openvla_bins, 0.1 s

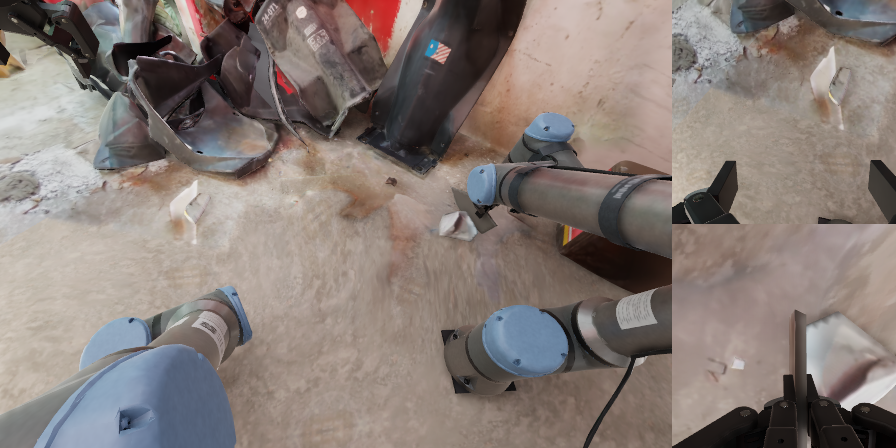R 419 -32 855, -4 53 85, -90 35 -26, 7. L -406 -221 420, -31 31 90, 95 4 31, 87. Camera 749, 3 -56 -83

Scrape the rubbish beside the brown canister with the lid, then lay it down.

124 127 129 128 120 115 0 128 128 128 128 128 128 255
